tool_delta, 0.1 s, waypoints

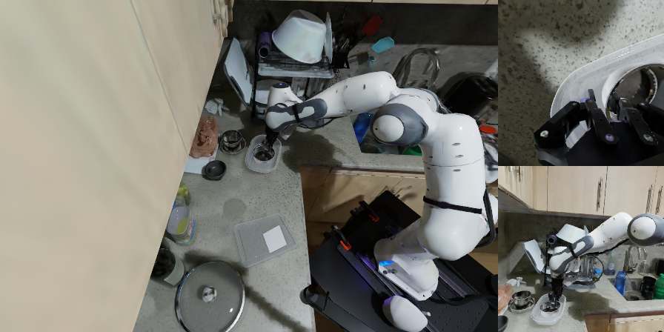R 103 822 742, -7 99 -10, -55 -13 -82, 28. Camera 844, 0 79 61, 100 0 0

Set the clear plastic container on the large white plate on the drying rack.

R501501499501500500501
